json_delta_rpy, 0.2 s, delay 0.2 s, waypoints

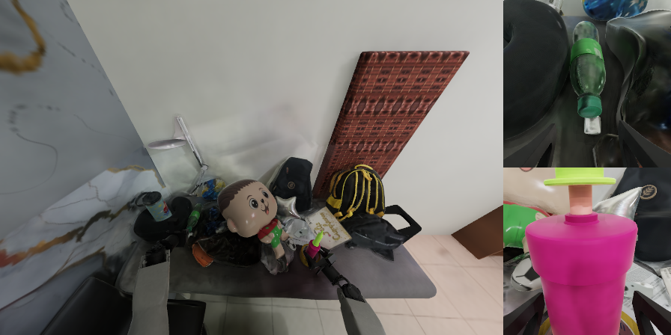R 474 -245 85, 87 50 -1, 50 -87 0, 75. L 539 436 144, 80 0 -60, 0 -100 0, 53. Base. Camera 153 60 878, 79 1 -61, 0 -100 0

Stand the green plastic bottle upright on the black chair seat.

{"right": {"position": {"x": -6.7, "y": -6.7, "z": 2.7}, "rotation": {"roll": 0.4, "pitch": 0.2, "yaw": -0.2}, "grip": 0.85}, "left": {"position": {"x": 0.1, "y": 0.0, "z": 0.1}, "rotation": {"roll": 0.2, "pitch": -0.1, "yaw": 0.0}, "grip": 0.60}, "base": {"forward": -0.5, "left": -0.7, "turn_left": 0.1}}
